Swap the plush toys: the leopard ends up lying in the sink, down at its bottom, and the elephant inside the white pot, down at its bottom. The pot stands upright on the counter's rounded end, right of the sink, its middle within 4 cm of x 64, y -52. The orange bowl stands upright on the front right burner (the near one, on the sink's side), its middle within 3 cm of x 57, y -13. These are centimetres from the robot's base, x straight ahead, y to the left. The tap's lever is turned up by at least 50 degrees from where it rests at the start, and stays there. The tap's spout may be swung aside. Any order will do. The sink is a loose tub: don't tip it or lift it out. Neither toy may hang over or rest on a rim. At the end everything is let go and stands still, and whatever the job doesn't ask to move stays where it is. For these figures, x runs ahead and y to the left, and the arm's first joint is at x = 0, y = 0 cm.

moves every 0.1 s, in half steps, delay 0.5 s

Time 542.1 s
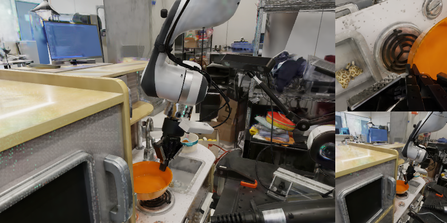C518 R498605416475594477435466432003e547456362

R499524504
R499520504
R497518503
R497516503
R497510503
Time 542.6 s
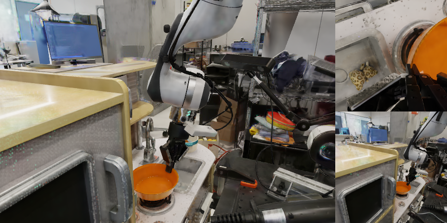C518 R501612421477594476435467431003e546462366

R497510503
R495510505
R495506505
R495506505
R495506505
